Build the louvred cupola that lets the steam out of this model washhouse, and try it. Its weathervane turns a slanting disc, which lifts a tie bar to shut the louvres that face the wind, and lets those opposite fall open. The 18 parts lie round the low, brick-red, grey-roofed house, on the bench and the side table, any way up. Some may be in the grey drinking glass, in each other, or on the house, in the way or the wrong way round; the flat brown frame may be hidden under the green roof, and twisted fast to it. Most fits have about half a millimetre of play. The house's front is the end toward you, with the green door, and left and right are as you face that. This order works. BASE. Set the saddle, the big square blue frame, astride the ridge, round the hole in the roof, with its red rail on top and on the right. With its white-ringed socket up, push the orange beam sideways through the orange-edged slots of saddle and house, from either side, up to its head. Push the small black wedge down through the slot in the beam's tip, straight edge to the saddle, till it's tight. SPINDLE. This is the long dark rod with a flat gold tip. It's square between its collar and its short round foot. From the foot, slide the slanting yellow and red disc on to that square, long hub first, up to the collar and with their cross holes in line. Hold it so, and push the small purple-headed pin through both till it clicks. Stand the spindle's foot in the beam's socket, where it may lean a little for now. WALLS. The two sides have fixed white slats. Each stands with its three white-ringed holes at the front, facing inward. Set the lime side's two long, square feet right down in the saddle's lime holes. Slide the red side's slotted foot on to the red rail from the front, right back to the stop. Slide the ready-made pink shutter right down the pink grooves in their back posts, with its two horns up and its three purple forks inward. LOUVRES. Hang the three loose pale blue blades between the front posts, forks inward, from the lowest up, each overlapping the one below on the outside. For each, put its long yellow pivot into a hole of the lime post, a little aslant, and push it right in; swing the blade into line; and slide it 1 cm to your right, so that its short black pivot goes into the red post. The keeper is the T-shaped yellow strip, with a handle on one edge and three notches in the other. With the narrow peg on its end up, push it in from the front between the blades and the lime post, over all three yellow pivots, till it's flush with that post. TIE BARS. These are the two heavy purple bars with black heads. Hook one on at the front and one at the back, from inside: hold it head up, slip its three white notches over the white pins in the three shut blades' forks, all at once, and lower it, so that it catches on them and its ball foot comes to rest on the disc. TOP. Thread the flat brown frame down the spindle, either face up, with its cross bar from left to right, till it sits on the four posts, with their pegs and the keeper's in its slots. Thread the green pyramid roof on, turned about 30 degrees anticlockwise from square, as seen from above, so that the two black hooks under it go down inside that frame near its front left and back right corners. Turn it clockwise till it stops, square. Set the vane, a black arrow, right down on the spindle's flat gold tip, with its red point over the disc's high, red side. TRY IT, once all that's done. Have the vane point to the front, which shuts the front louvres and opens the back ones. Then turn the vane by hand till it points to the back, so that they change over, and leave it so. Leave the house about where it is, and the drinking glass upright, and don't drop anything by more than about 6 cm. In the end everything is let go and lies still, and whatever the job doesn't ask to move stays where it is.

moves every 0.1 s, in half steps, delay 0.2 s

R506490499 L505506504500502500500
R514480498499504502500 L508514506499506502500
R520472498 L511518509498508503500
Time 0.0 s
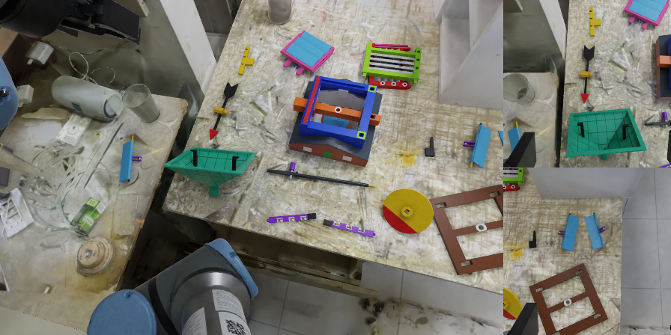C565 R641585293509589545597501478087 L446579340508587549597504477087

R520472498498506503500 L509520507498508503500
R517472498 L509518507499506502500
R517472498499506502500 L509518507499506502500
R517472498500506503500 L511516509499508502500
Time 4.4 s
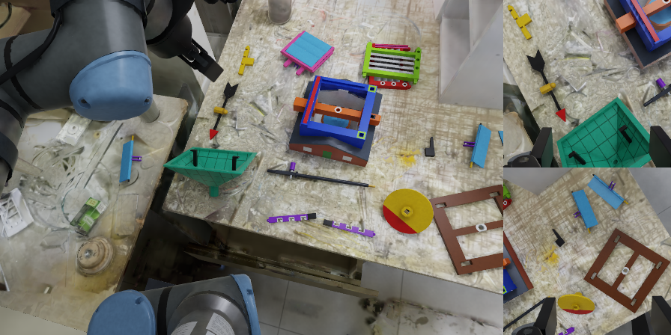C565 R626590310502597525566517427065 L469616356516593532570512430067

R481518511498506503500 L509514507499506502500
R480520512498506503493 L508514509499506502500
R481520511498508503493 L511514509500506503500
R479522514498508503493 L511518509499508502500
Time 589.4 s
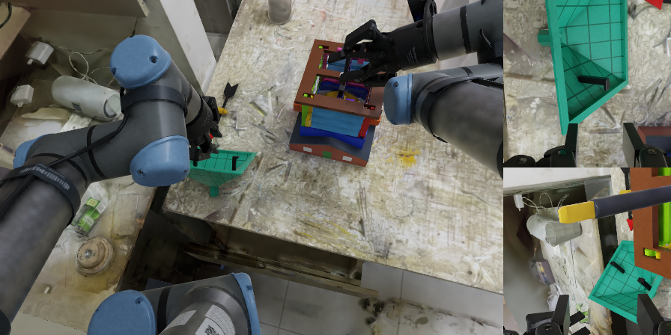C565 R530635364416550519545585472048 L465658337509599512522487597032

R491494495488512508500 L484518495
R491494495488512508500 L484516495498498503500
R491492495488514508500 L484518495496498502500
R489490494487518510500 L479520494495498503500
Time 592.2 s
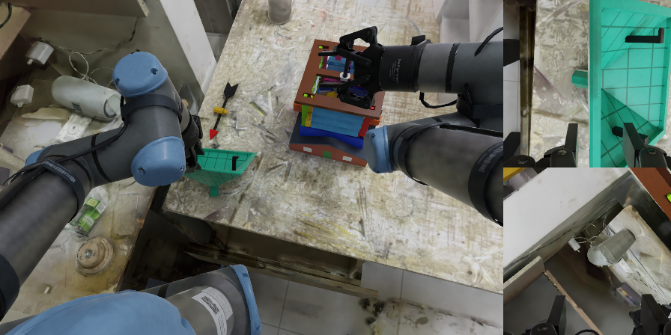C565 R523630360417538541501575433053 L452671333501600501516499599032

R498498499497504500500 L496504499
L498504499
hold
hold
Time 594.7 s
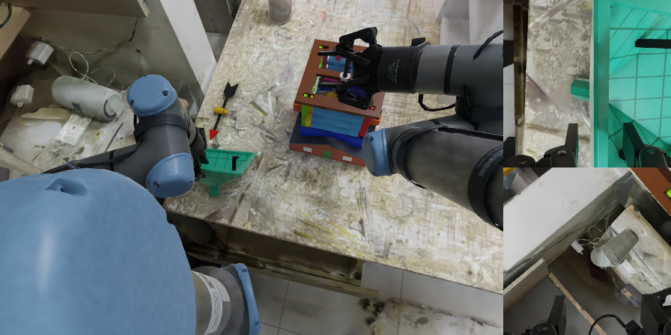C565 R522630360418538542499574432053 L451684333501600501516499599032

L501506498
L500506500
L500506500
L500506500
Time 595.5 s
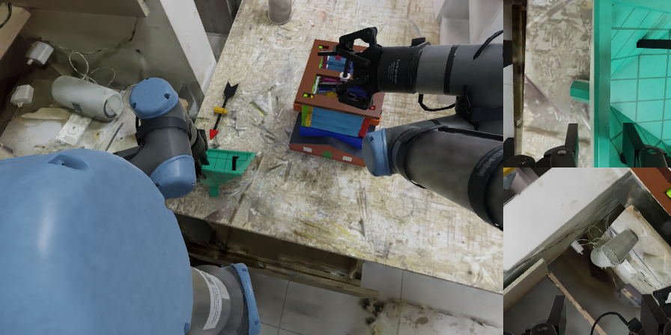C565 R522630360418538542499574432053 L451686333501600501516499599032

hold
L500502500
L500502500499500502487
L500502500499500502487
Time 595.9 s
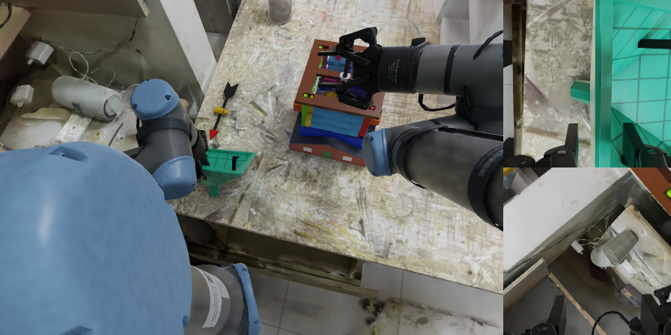C565 R522630360418538542499574432053 L451686333501600501516499599032

L500500500499500502468
L500498500500500500479
L500500500500500500480
L499500502500500500488
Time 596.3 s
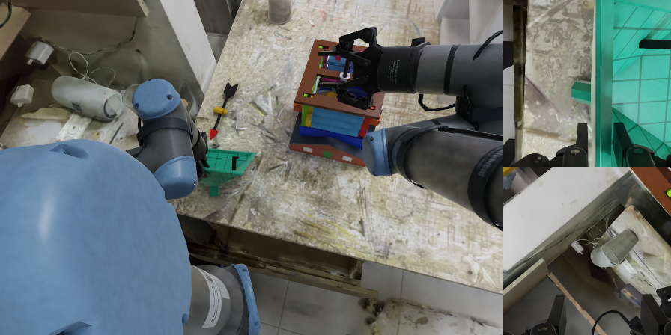C565 R522630360418538542499574432053 L451686333500600500516500599012

L499500502500500500488
L500500500500500500488
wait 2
L500488500
L500476500
L500460500
L500456500
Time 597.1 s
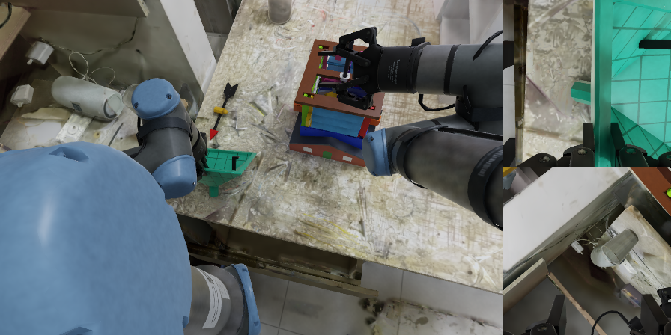C565 R522630360418538542499574432053 L451685333500600500516500599012

L500452503500498500490
L503450505498496499490
L511448512494486495490
L520448516492478491490
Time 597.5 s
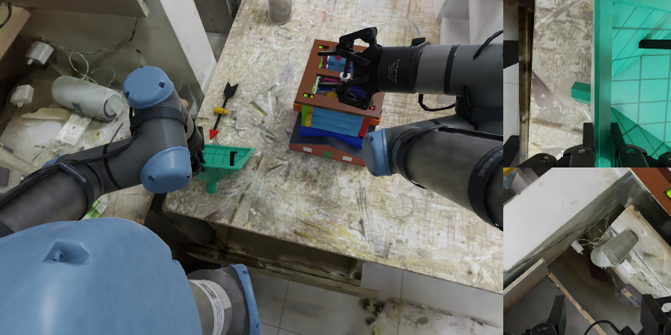C565 R522630360418538542499574432053 L451676333500600500515500599012

L528450522489468488490
L533450526487464487490
L533448529486460486490
L534448527484460485490
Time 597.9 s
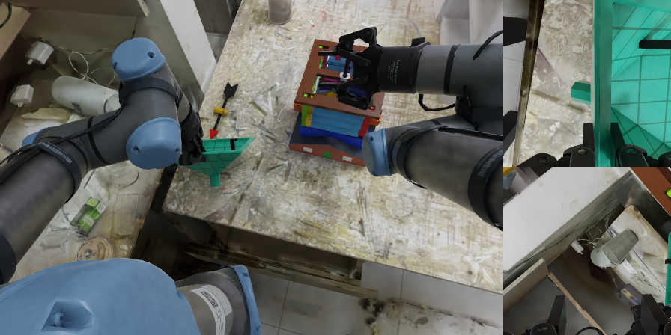C565 R522630360418538542499574432053 L456667336507600494497507600012

L533448526484462485490
L534450527483462486490
L533450529484462488490
L533450529484460488490
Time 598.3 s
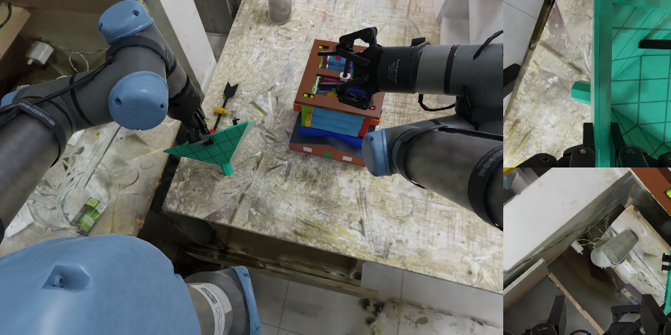C565 R522630360418538542499574432053 L462657341519597487474518595012

L534450527486460486490
L534450527484460485490
L533448529484460485490
L532448531484462485490
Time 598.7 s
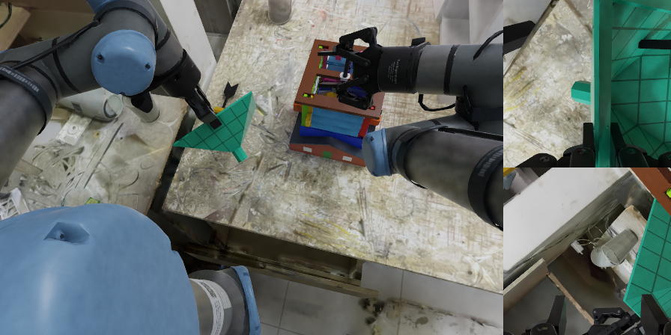C565 R522630360418538542499574432053 L468648346531594484453530583012

L532448528486462486490
L532450528486462486490
L533450529484460488490
L532448531483460486490
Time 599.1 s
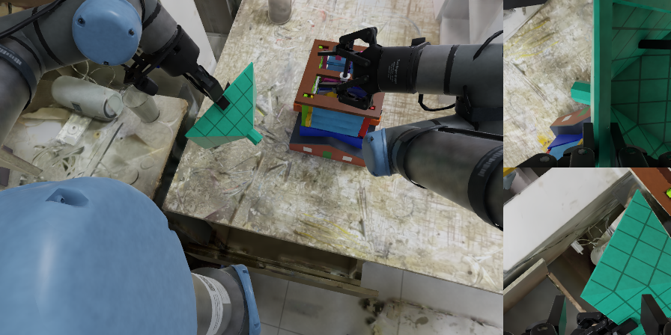C565 R522630360418538542499574432053 L474638352544588484438542566012

L533448529483460486490
L533448529484460485490
L533450529486460486490
L532448531486460486490
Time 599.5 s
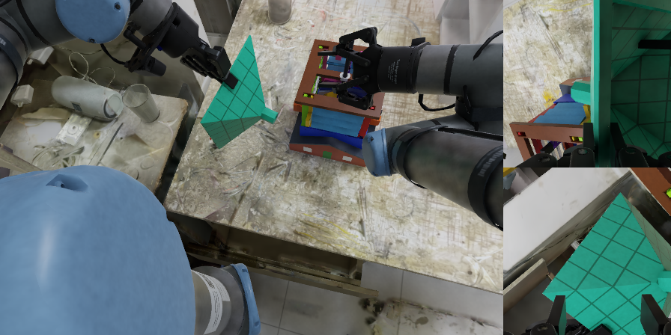C565 R522630360418538542499574432053 L481629357555583488428554544012

L533446529486462486490
L532446531484462485490
L527454524487468487490
L522462520489472491490
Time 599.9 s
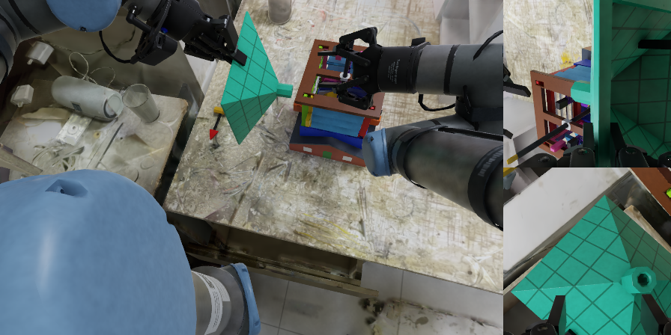C565 R522630360418538542499574432053 L487619362565576495426564519012

L511478512495484496490
L506490505497494498490
hold
hold
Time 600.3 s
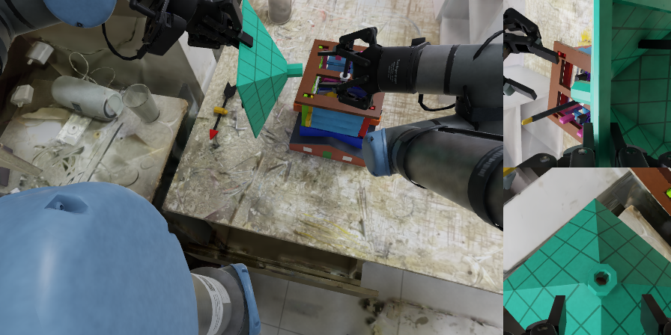C565 R522630360418538542499574432053 L489615365568573500427568507012

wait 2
R492502504
R485506506
R480508509
R480510509
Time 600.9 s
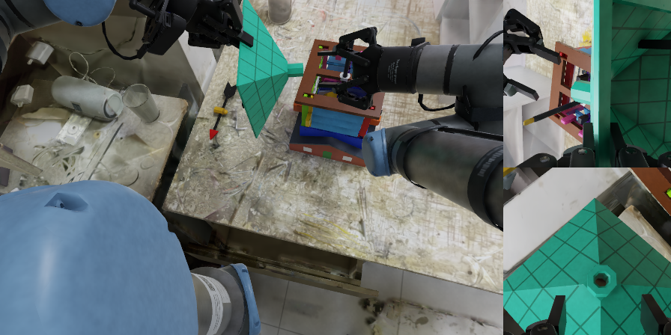C565 R521630360418538542499574432053 L490615365568573499427568507012

R481510511
R481510508
R483510509
R484508508
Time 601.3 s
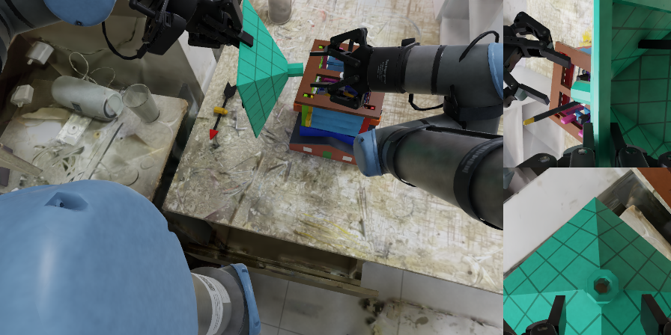C565 R518631362418538542499574432053 L490615365568573499427568507012

R485508509
R485508506
R485508506
R488506506
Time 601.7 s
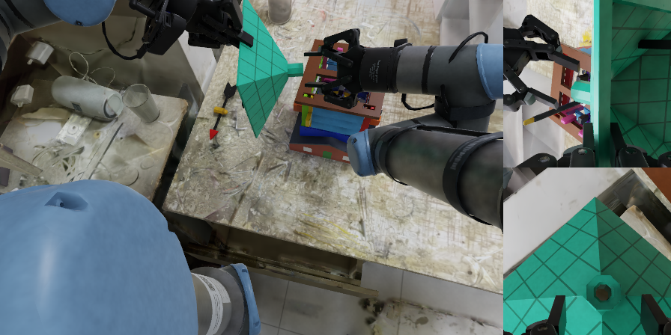C565 R515633363418538542499574432053 L490615365568573499427568507012

R489504507
R491506505
R491506505
R492506504
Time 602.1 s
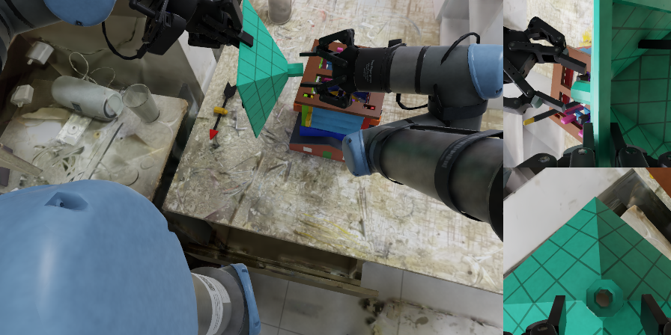C565 R514633364418538542499574432053 L490615365568573499427568507012

R492504504
R492504504
R492504504
R493504502
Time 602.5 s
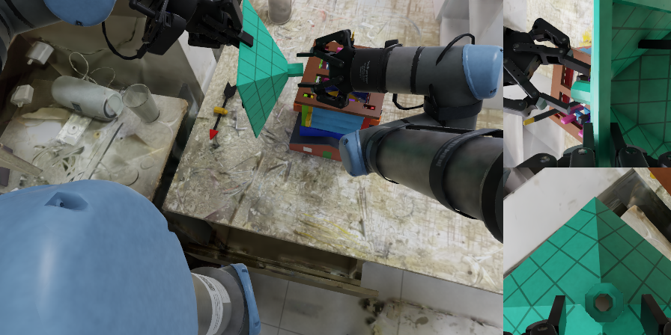C565 R512634364418538542499574432053 L490615365568573499427568507012

R493504502
R495504503
R495504503
R495504503499500502500
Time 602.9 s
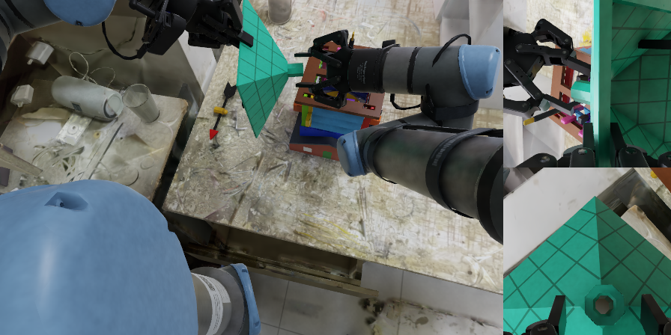C565 R511635365418538542499574432053 L490615365568573499427568507012

R493502502
R493504502
R493502502
R495504503
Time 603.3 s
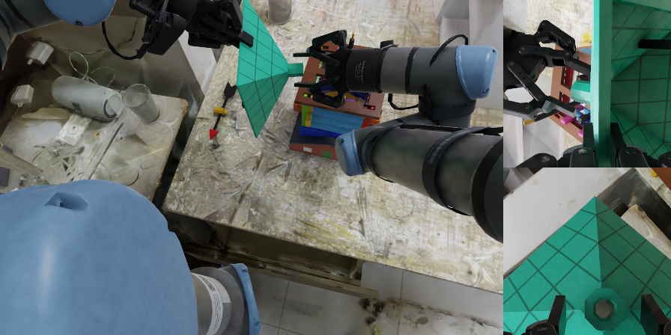C565 R511635365417538542499573432053 L490615365568573499427568507012

R496502502
hold
R499502502500500500483
R499502502500500500483
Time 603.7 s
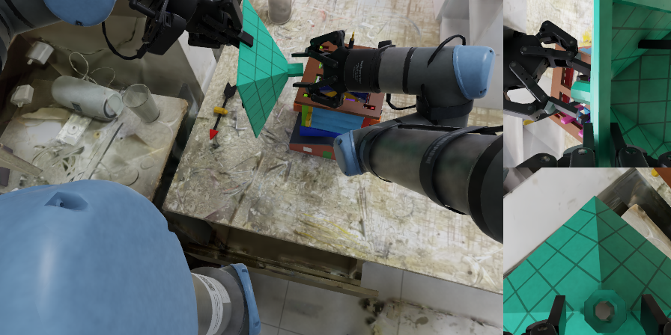C565 R510635365417538542499573432053 L490615365568573499427568507012

R499502502500500500460
R500500500500500500463
R500500500500500500465
R500500500500500500473
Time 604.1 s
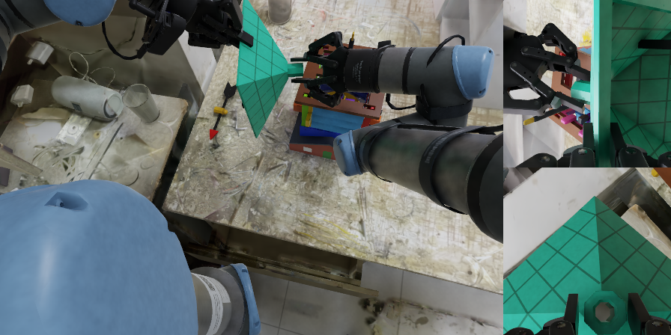C565 R510635366417538542499573432027 L490615365568573499427568507012

R500500500500500500473
R500500500500500500473
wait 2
L500500500500500500524
L500500500500500500524
L500500500500500500524
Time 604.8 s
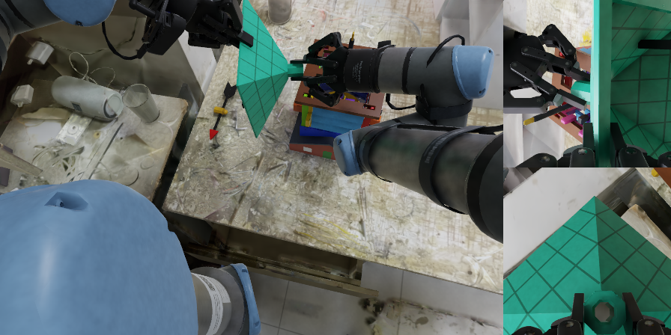C565 R510635366417538542499573432027 L490615365568573499427568507012

L500500500500500500516
hold
hold
hold
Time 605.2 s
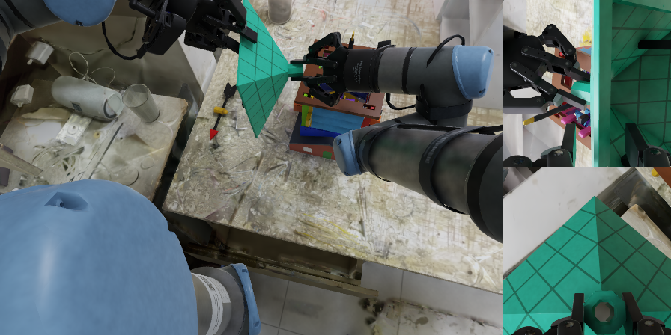C565 R510635366417538542499573432027 L490615365568573499427568507036

L492492501
L484484500
L479478501
L478476498
L480476499
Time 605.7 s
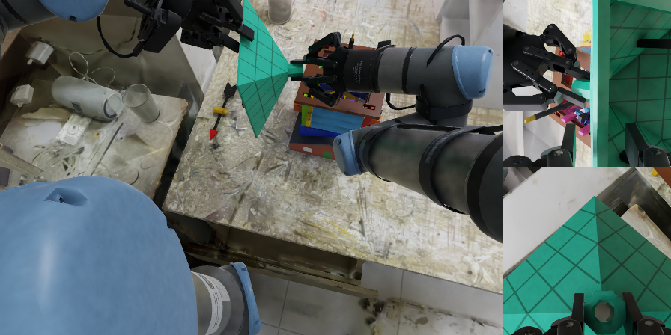C565 R510635366417538542499573432027 L487612365568573499427568507036

L474482500503500502500
L472490503
L479496501
L488508503505500504500
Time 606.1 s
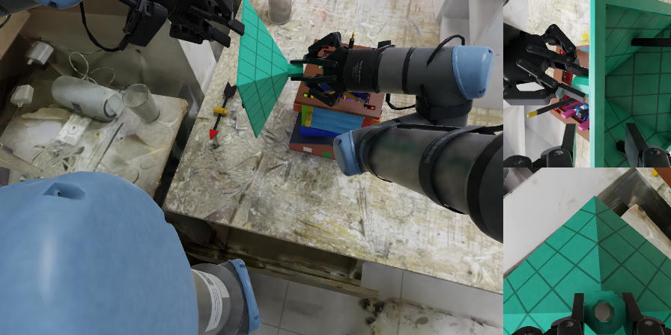C565 R510635366417538542499573432027 L483609365568574500427567508036

L491522505506500505500
L487530507508500506500
L488530506508500506500
L486532504508500506500
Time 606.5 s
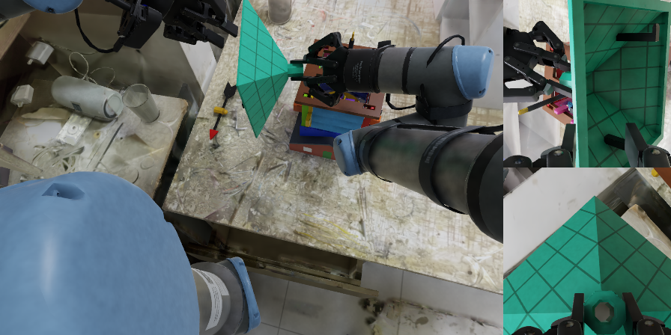C565 R510635366417538542499573432027 L481612366566575503425565510036

L489526504506500505500
R500492500501498498490 L489526504506498505500
R502484501502496497490 L491528505506500505500
R503476502505496497490 L491532505508500506500
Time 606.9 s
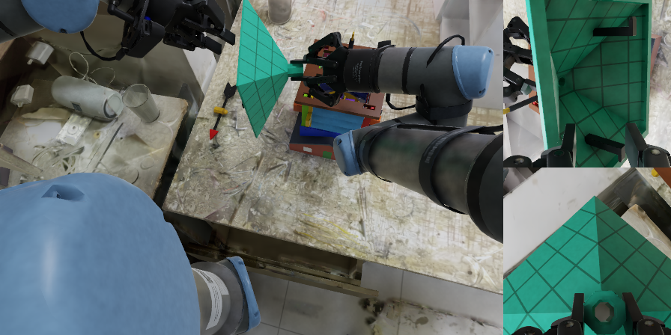C565 R510635366418538542499573432027 L479617368563577506423562513036

R506474502505496497490 L489530507508500506500
R506474502505496497490 L491532505508498506500
R506474502505494497490 L491530505506498505500
R504476501505496497490 L491532505506500505500
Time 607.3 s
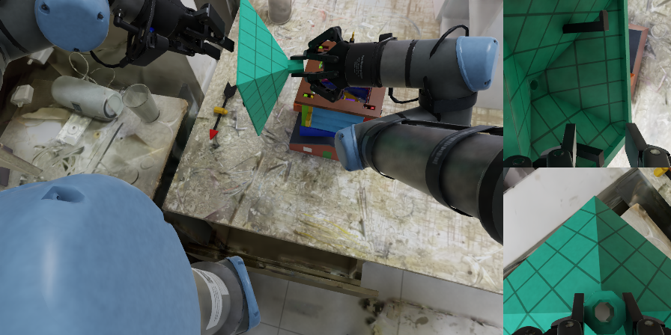C565 R511632366417539541503575434027 L477623369560579510421559515036

R504480501 L491526505506500505500
R504476501505496497490 L491528505506500505495
R506472502507494495490 L491528505506500505495
R508464503508492493490 L489532504506500505495
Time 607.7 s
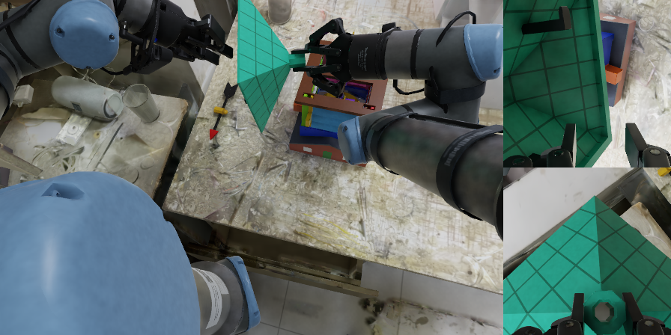C565 R511628366417539540506576436027 L475628370558580514419556518036

R508466503507492495490 L489532504506500505500
R508466503507492495490 L491532505506500505500
R506466502507492495490 L489532507508500506500
R506466502508494493490 L489534507508500506500
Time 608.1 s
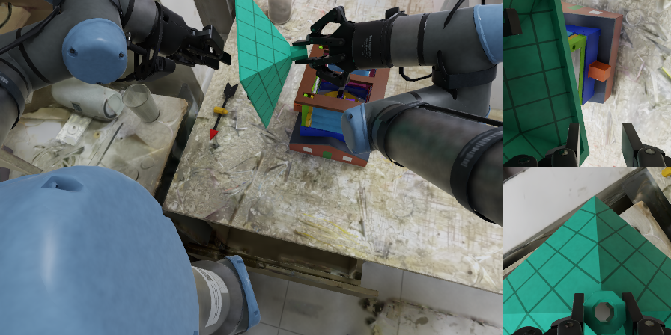C565 R512623367416541537512579440027 L473633371556581517417552520031

R506472502507494495490 L492528504506500505500
R506474502507494495490 L492526504505500504500
R508474503507494495490 L492528504508498503500
R508470503508494493490 L489532507508498503500
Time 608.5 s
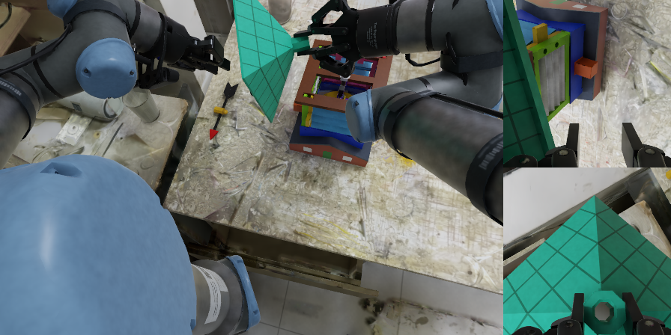C565 R513618367417543535517580443027 L472638372553582521416549522031

R509470502508492493490 L491534505506500505500
R506470502508492493490 L489532507506500505500
R508470503508492493490 L491534505508500506500
R508470503507494495490 L491532505508500506500
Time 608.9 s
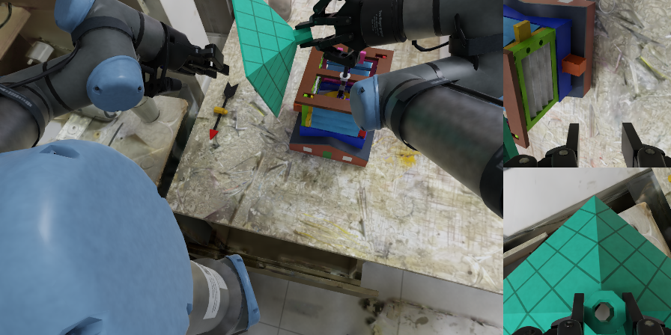C565 R514613367417545533523582448027 L470644374551583525414545524031

R507476501505494497490 L493524502505500504500
R506478499505494497490 L493524502505500504500
R506476502507494495490 L492526504505500504500
R508472503508492493490 L489532507506500505500
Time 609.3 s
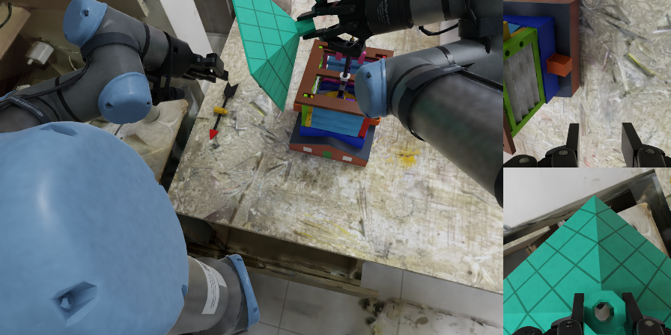C565 R515609368417546531528583452027 L469648375548583529413542526031

R508472503508492493490 L489532507506498505500
R509472502509492495490 L491534505508498506500
R508472503509492495490 L491532505508498506500
R508474503508492493490 L492530504506500505500
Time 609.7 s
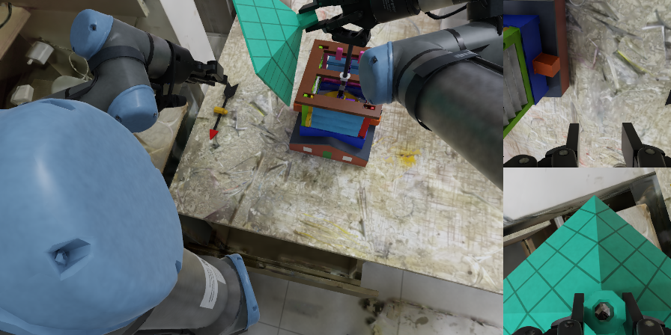C565 R516605368417548529534584457027 L467654376545583533411538527031

R508474503508492493490 L492530504506500505500
R509474502508492493490 L489532504506500505500
R509474502509492492490 L488532506506500505500
R509474502509492492490 L489532507506500505500
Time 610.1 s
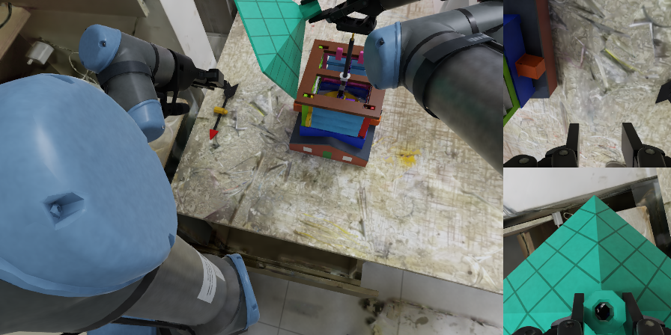C565 R517601369418550527539584463027 L465659377542583537410533529031

R508474503509492492490 L491532505506500505500
R509474505509492495490 L491534505508500506500
R508478503507494495490 L493526502506500505500
R509480502507494495490 L492526504506500505495
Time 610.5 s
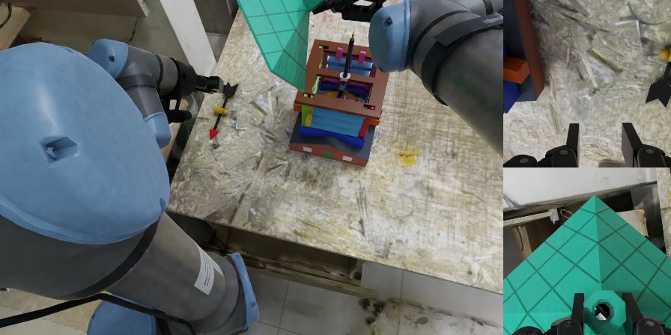C565 R518597369419553525545584470027 L463665379540582540409529530031

R507480501508492493490 L492526504505500504495
R509478502509490492490 L491532505506500505495
R508478503509490492490 L491532505506498505500
R509476505508492493490 L491532505508498506500
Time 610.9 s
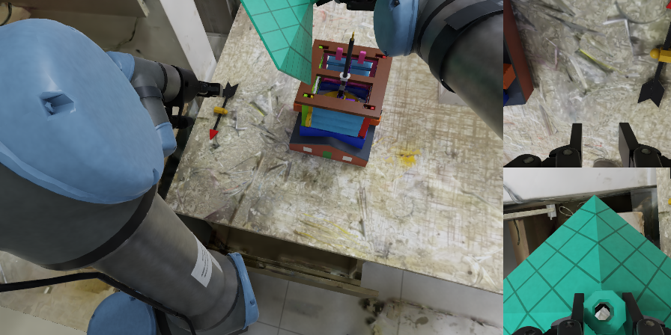C565 R519594370420555524550583476027 L462669380538582544408525531026

R510476503509492495490 L489532504506498505500
R509482502507494495490 L493522502
R506484502507494495490 L493522502505500504500
R506484502508494493490 L492524504506500505500
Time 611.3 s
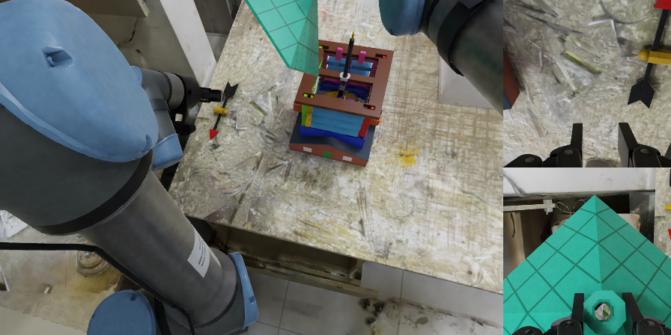C565 R521590370421557522555582483027 L460675381535581548407521531026

R508480503509490492490 L491532505508500506500
R509480502509490492490 L491532505506500505500
R508480503508490493490 L491532505506500505500
R510486503508492493490 L491532505506500505500
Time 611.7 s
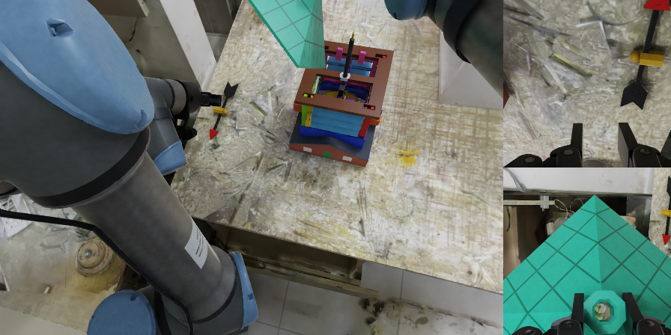C565 R522587371422560521559580490027 L459679382532580551407517532026

R509484505509492492490 L489532504506500505500
R509488505509492492490 L489532504506500505500
R508486503509490492490 L489532504506500505500
R508486503508490493490 L491532505508498506500
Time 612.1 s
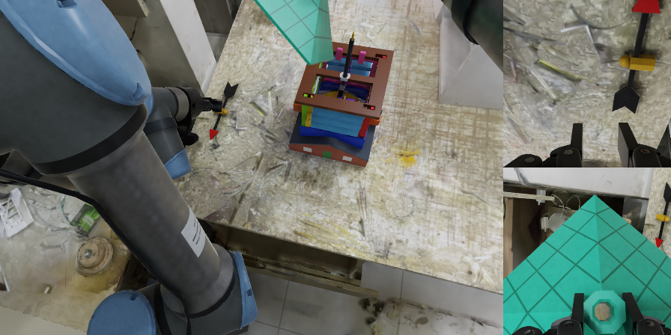C565 R523585372424562520563577497027 L457685383530578555406513533026

R508488503509490492490 L491532505508498506500
R509488505509492492490 L491532505506498505500
R509490502509492492490 L492532504506500505500
R508490503508492493490 L491530505506500505500
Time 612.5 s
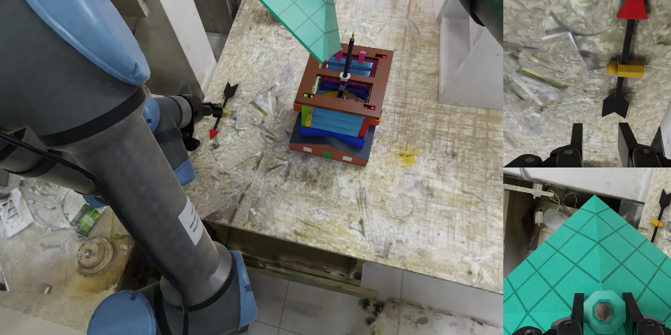C565 R524583372426565519567574505027 L455691384527577559406508533026

R506492502508490493490 L489530507508500506500
R508490503508490493490 L489530507508500506500
R508492503508490493490 L489532507508500506500
R508492503508492493490 L491532505506500505500
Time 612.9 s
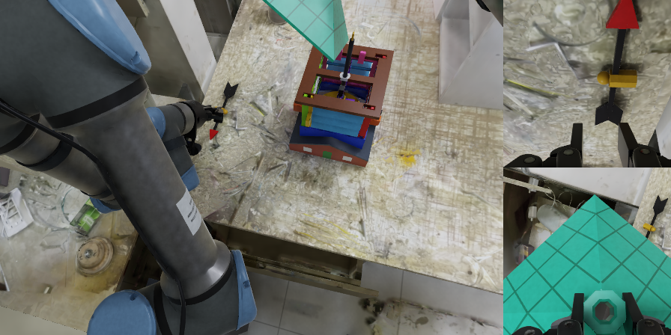C565 R526581373428567518569571513027 L453696386524575562406503533026

R508496503507494495490 L492524504
R508496503508492493490 L492522504505500504500
R509494505510490490490 L491524505506500505500
R513494506513486487490 L489532507508498506500
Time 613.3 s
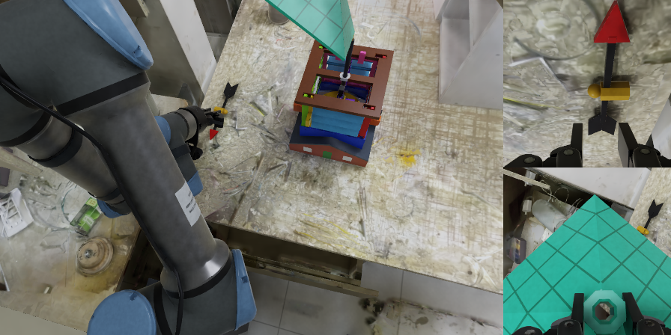C565 R527581373430569517571567520027 L452701386522573565406499533026

R512494504513486487490 L489532507508498506500
R515496507517480485490 L493520505
R518500509522476482490 L499508502
R520506511526472477490
